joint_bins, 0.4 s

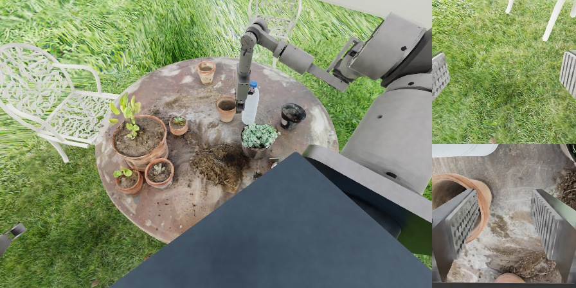R joints -78 54 92 -101 47 101 147, 510 -508 174, 12 -11 -99, -81 56 -16, 42. L joints 74 105 -97 -70 12 35 -20, 602 454 42, 73 2 -68, 2 -100 -1, 81. Torso joints 194. Base. Head -36 54. Camera 47 -36 817, 45 -35 -82, -59 -81 1

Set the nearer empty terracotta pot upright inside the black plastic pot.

135 140 132 138 115 131 124 140 128 128 128 128 128 128 128 255 128 128 128 128 128 128
